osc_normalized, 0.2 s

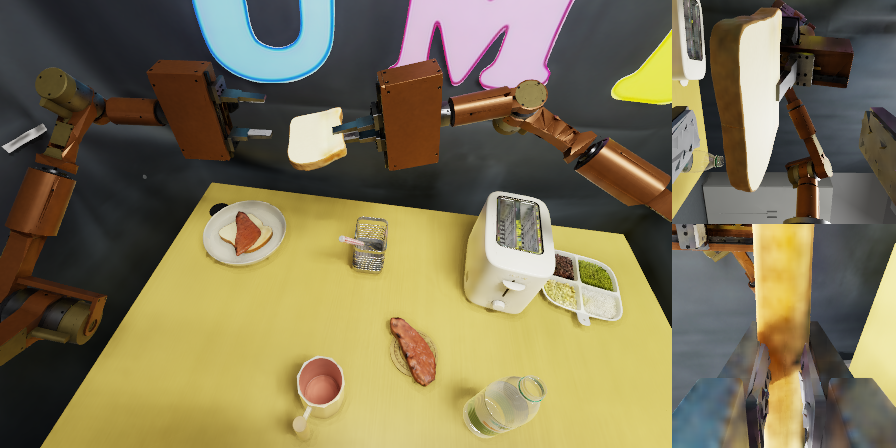R 738 -11 390, -2 98 -20, 4 -20 -98, 8. L 773 121 402, -9 -100 0, 0 0 100, 56. Base. Head 0 50. Camera 295 -1 686, 65 0 -76, -1 -100 -1

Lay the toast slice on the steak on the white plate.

[0.119, 0.052, 0.073, 0.262, 0.017, -0.131, 0.96, 0.000, 0.000, 0.000, 0.000, 0.000, 0.000, -0.33, 0.000, 0.000, 0.000, 0.000, 0.000]
